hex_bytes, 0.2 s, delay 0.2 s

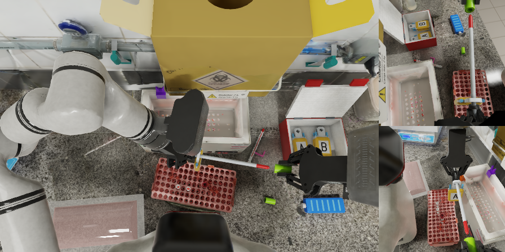R 195 486 54, -51 85 11, 21 0 98, 17. L -3 549 97, 39 92 -8, -21 0 -98, 8. Camera 845, 0 96 29, 100 0 0

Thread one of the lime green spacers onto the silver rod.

8CF8058D5800800800FFF800800800800800800FFF
